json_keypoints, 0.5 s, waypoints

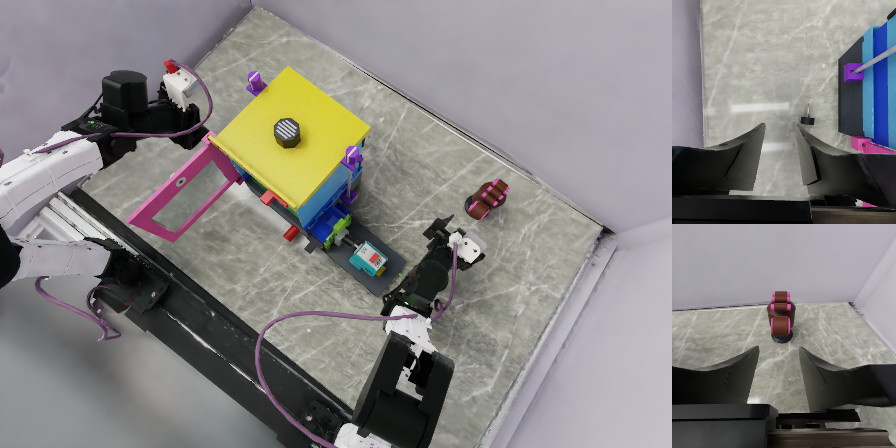R 516 -263 101, 99 -10 -6, -10 -99 1, 65. L 369 360 123, 76 -8 -64, -10 -100 0, 50. Camera 201 -149 883, 20 15 -97, 58 -81 0
{"right": {"points": [397.0, -250.8, 107.9, 520.6, -221.2, 100.4, 511.7, -305.6, 101.3]}, "left": {"points": [277.6, 369.0, 200.6, 365.5, 325.2, 123.3, 372.4, 394.4, 123.3]}}

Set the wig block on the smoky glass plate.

{"right": {"points": [403.8, -252.7, 111.9, 527.4, -221.9, 110.3, 519.0, -307.0, 110.5]}, "left": {"points": [277.6, 369.0, 200.6, 365.5, 325.0, 123.3, 372.4, 394.6, 123.2]}}
